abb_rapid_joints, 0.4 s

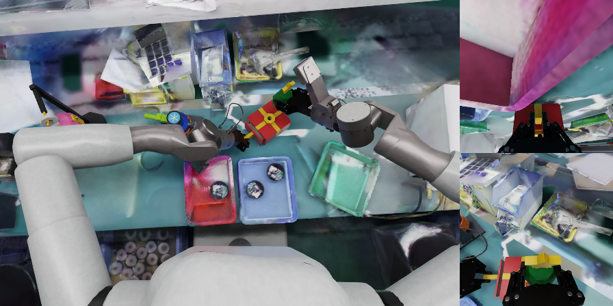R joints 84 63 -103 -111 86 24 -13, 501 -135 171, 60 47 -65, 61 -79 0, 50. L joints -85 28 116 -100 80 -28 -20, 414 -18 46, 31 -42 -85, 80 60 0, 12. Camera 138 3 855, 27 4 -96, 1 -100 -4
T_ROB_R: MoveAbsJ [83.9,63.0,-102.6,-111.3,86.1,23.7,-13.2], vmax, fine, tool0;
T_ROB_R: g_MoveTo 50.0;
T_ROB_L: MoveAbsJ [-85.4,28.4,115.9,-99.7,80.3,-28.4,-20.3], vmax, fine, tool0;
T_ROB_L: g_MoveTo 11.9;

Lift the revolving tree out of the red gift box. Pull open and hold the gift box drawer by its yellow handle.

T_ROB_R: g_MoveTo 7.1;
T_ROB_L: MoveAbsJ [-85.8,30.9,117.2,-102.4,80.9,-28.7,-20.8], vmax, fine, tool0;
T_ROB_L: g_MoveTo 0.0;
